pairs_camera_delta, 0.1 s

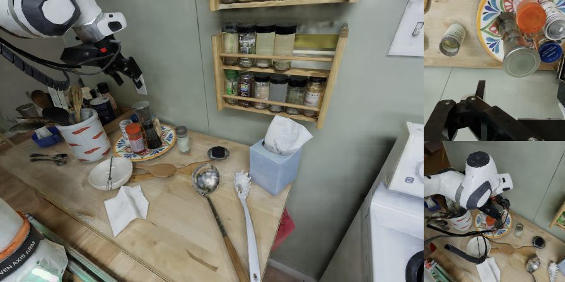R -274 -188 698, 22 58 78, -89 -22 41, 83. Camera 525, -8 -80 -59

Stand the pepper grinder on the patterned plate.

done
